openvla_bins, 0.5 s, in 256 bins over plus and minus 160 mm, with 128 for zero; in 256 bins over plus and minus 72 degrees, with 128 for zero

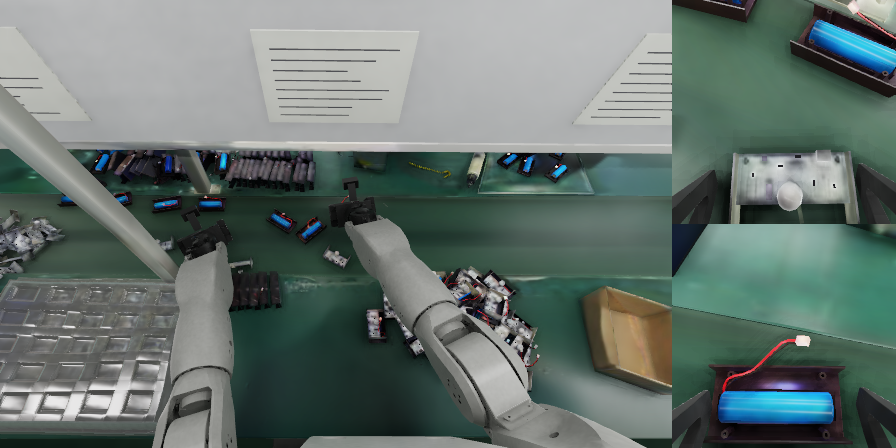R 40 -50 1033, -14 -24 96, 98 -17 10, 89. L -390 35 990, -37 -18 91, 86 -43 27, 89. Base. Head 0 60. Camera 878, 1 -49 -87

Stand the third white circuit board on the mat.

130 127 128 128 128 129 97 129 126 128 129 128 128 98 128 128 128 128 128
